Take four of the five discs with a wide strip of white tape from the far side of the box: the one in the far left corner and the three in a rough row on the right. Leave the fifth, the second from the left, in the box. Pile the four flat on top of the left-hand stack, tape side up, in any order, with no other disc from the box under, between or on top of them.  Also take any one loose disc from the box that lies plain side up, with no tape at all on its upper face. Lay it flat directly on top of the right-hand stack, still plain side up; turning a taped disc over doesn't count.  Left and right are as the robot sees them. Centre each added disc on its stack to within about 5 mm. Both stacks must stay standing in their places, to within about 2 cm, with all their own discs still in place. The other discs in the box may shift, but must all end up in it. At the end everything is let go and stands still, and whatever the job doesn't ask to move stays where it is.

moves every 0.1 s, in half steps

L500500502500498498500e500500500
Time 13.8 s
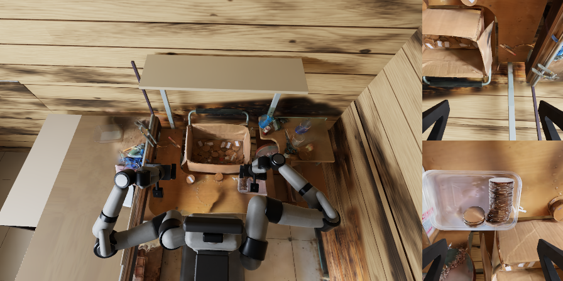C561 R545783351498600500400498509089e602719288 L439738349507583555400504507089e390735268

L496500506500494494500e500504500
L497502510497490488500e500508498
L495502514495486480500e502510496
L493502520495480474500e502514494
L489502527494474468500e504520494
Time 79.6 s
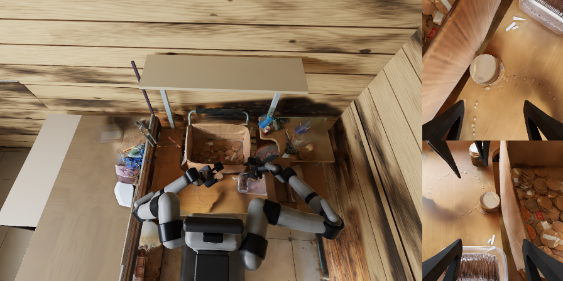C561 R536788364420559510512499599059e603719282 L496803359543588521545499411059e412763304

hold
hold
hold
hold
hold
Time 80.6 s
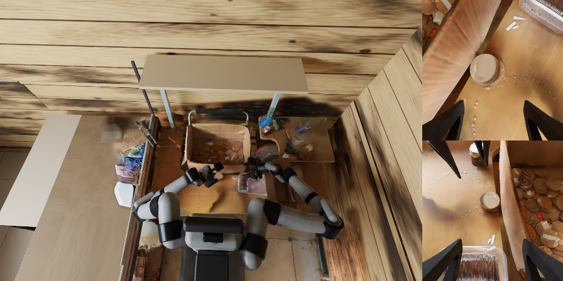C561 R536788364420559510512499599059e603719282 L496803359543588521545499411059e412763304

hold
hold
hold
hold
hold
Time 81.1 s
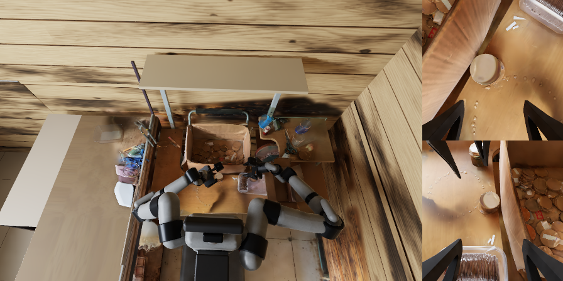C561 R536788364420559510512499599059e603719282 L496803359543588521545499411059e412763304

done
